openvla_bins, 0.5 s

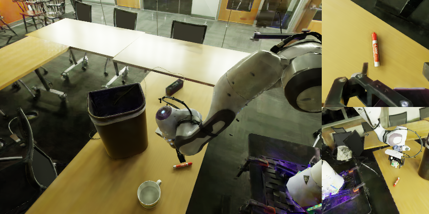R 110 239 924, 30 63 72, 13 72 -68, 88. Camera 1038, -1 -71 -71

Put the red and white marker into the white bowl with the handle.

128 165 179 124 122 120 255
